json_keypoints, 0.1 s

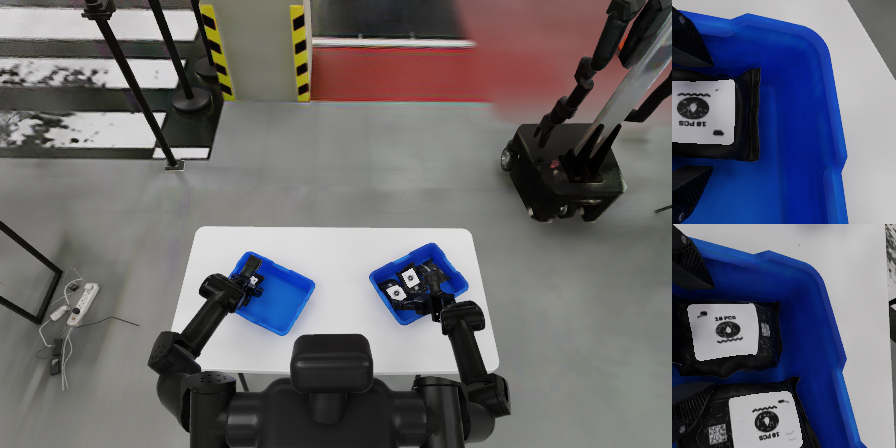R 497 -264 35, 47 53 -70, 47 -83 -31, 81. L 557 322 22, 52 2 -85, -41 -87 -27, 85. Camera -120 -17 1431, 57 0 -82, 1 -100 0
{"right": {"points": [440.2, -327.6, 119.0, 472.9, -221.7, 50.5, 520.4, -305.6, 18.7]}, "left": {"points": [494.9, 320.1, 124.7, 535.7, 276.2, 8.1, 579.1, 367.7, 36.3]}}

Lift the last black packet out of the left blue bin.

{"right": {"points": [440.2, -327.8, 119.0, 472.7, -221.7, 50.5, 520.5, -306.0, 18.5]}, "left": {"points": [495.0, 322.9, 124.8, 529.8, 266.3, 12.1, 574.1, 359.5, 27.2]}}
